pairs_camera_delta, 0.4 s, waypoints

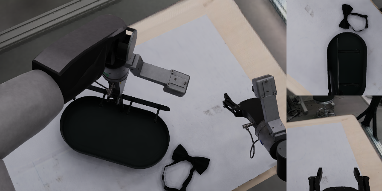R 256 -3 1126, -23 -54 81, 96 -25 11, 70. L -57 -4 1024, -1 34 94, -28 90 -33, 16. Camera 1173, 0 -35 -94

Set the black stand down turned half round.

L: position x=+10 y=+30 z=-14 rotation rx=-0.3 ry=+11.9 rz=+32.3 grip=-16
